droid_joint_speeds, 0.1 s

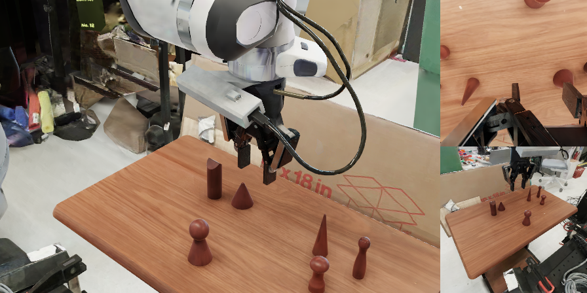R joints 0 25 2 -117 -1 144 7, 606 20 123, 3 1 -100, 9 100 2, 52. Camera 74 -412 580, 62 59 -52, 69 -72 0

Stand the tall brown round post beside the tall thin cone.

[0.20, 0.10, 0.01, 0.19, 0.00, -0.08, 0.40, 0.42]
